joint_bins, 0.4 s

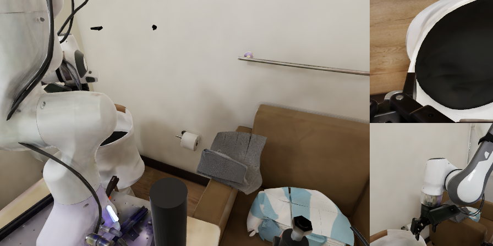R joints 29 2 10 -149 -3 159 55, 368 294 107, 9 6 -99, 21 98 8, 87. Camera -261 -374 571, 81 27 -53, 32 -95 0

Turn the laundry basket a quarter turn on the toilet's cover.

127 127 132 127 126 129 133 254
